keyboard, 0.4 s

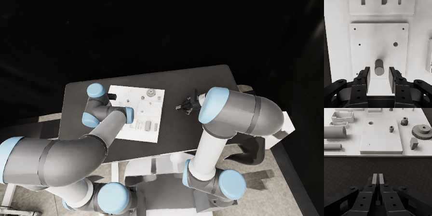R 84 1015 608, -78 62 10, 12 0 99, 1. L -318 1002 528, 0 100 0, 99 0 -13, 28. Camera 1085, -2 86 51, 100 2 0

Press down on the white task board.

R> a53 f10 s15 x1 L> s1 x1
